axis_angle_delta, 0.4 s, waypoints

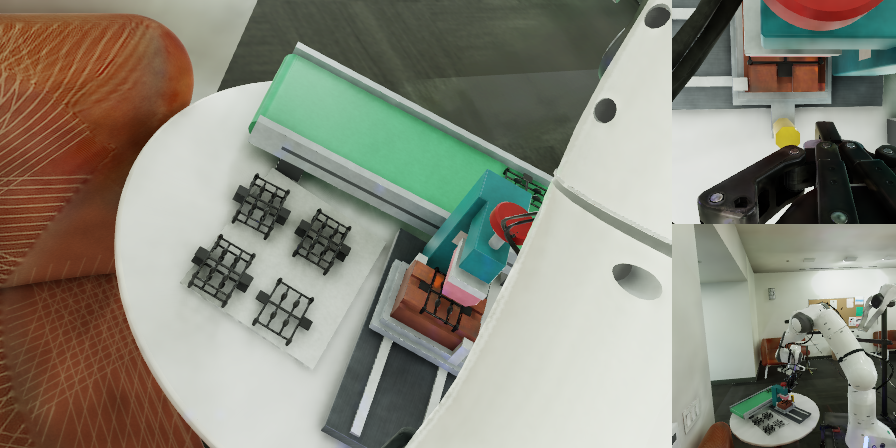R 359 -443 102, 20 13 -97, 78 -62 8, 0. Camera 0 197 702, 52 -50 -69, -30 -86 40

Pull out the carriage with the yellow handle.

position: 0.8 -0.8 -3.3; rotation: -0.65 -0.76 0.03 1.5; gripper: 0.0
